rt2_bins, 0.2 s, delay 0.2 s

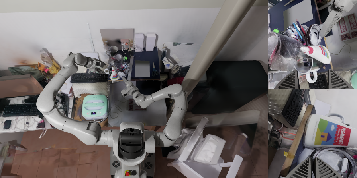R 613 110 392, 82 48 -32, 18 32 93, 6. L 593 261 567, 41 -34 -85, -87 12 -47, 58. Camera -183 -16 1597, 49 1 -87, 3 -100 0

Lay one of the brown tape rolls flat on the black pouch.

0 116 126 130 128 128 128 255 128 128 128 128 128 128 128
